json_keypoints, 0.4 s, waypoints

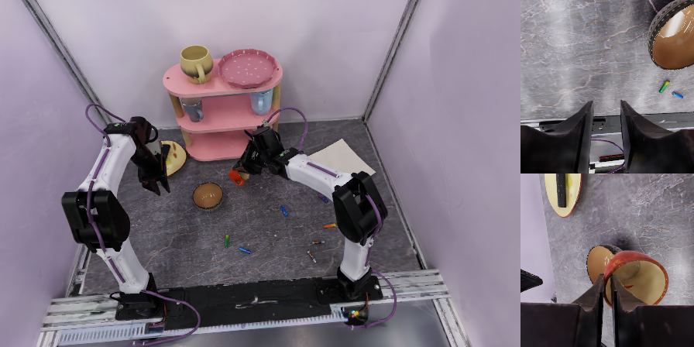R 391 21 163, 56 57 -60, -3 -71 -70, 6. L 322 268 158, 4 -13 -99, 15 -98 14, 26. Camera -176 -25 925, 57 -3 -82, -7 -100 -1
{"right": {"points": [323.6, -47.7, 234.6, 391.4, 30.1, 171.9, 390.6, 11.6, 153.6]}, "left": {"points": [316.7, 283.3, 277.2, 325.5, 245.1, 161.4, 318.6, 290.2, 155.2]}}

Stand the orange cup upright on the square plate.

{"right": {"points": [354.3, -180.3, 256.8, 429.2, -145.4, 169.2, 427.1, -164.0, 162.3]}, "left": {"points": [316.7, 283.2, 277.2, 325.5, 244.8, 161.5, 318.5, 290.2, 155.2]}}
